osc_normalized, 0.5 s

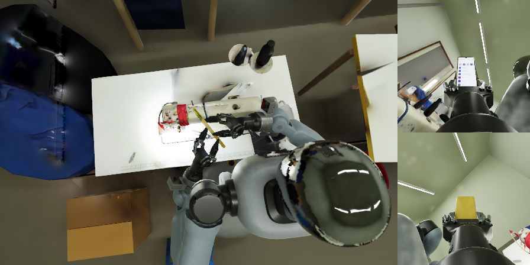R 222 173 423, -7 91 41, 72 33 -61, 76. L 204 163 396, 69 -43 59, -72 -33 60, 76. Camera 75 217 1136, 18 -1 -98, -12 -99 -1

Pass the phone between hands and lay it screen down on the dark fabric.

[0.005, 0.000, -0.001, 0.000, 0.000, 0.000, 0.30, 0.000, 0.000, 0.001, 0.000, 0.000, 0.000, -0.93]
